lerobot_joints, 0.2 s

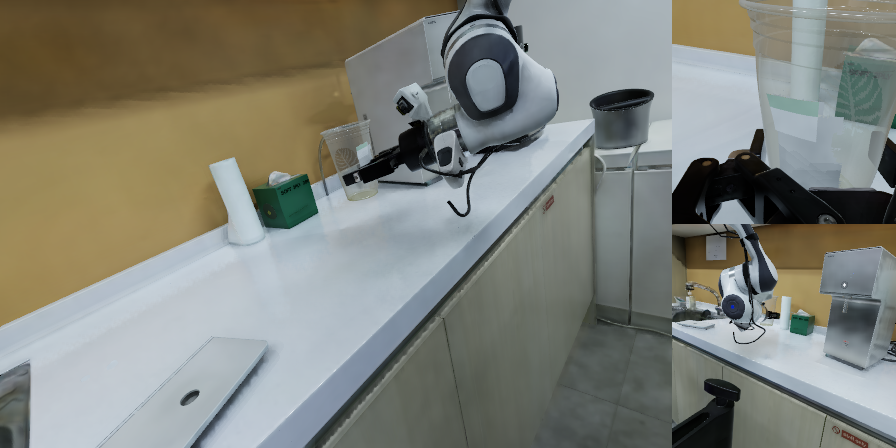R joints -9 13 -1 -135 139 126 19, 660 -6 129, 90 39 -19, 40 -92 1, 75. Camera 193 442 254, 74 -59 -31, -67 -70 -26
{"j1.pos": -9.1, "j2.pos": 13.2, "j3.pos": -0.7, "j4.pos": -134.5, "j5.pos": 138.9, "j6.pos": 126.4, "j7.pos": 19.5, "grip.pos": 90}

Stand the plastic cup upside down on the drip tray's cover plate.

{"j1.pos": -8.5, "j2.pos": 12.2, "j3.pos": -0.6, "j4.pos": -135.2, "j5.pos": 140.5, "j6.pos": 127.7, "j7.pos": 19.0, "grip.pos": 90}
